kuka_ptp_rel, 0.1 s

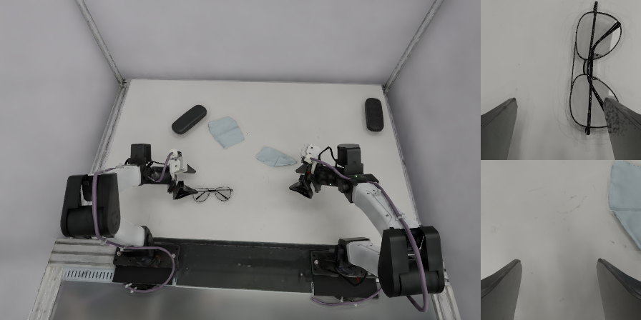R joints 7 66 30 -13 -53 -41, 241 -155 108, 31 84 -45, 93 -36 -1, 63. L joints 5 84 29 -10 67 66, 244 182 58, 20 -91 -37, -98 -21 -2, 74. Camera -182 -12 960, 49 4 -87, 5 -100 -2

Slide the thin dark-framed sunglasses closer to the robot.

R: GRIP(63.3)
L: PTP_REL {A1 0.03, A2 0.28, A3 -0.13, A4 -0.69, A5 0.35, A6 1.27}
L: GRIP(73.3)
